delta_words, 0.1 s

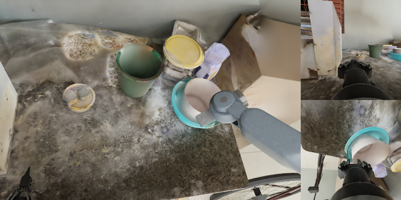R 482 728 424, 43 81 41, -53 -14 84, 34. L -188 738 147, -5 10 99, 100 0 5, 0. Camera 857, 21 84 50, 97 -25 0

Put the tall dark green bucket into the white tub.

R left 8 up 25 near 7 tipaway 0 open 1 L right 0 open 1
